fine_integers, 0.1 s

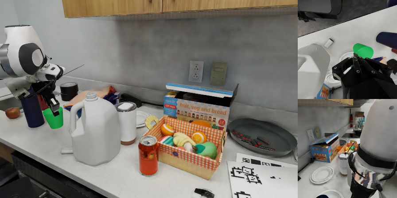R 352 391 125, 18 16 -97, -4 99 15, 3. Camera 178 -348 448, 64 67 -38, 72 -70 -1
35164,39095,12502,-367,29532,2352,297

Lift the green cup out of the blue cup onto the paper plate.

35912,41029,10287,-242,29494,2584,0
